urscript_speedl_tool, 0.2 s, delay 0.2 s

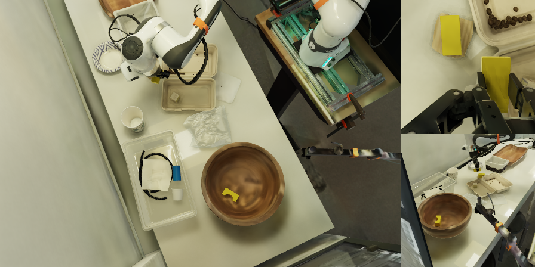R -172 1173 545, 7 98 20, 95 0 -33, 29. Camera 1296, 0 97 25, 100 0 0

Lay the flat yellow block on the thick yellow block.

speedl(in_tool([0.035, -0.054, 0.020, 0.01, 0.01, -0.03]), a=5)
rq_move(254)
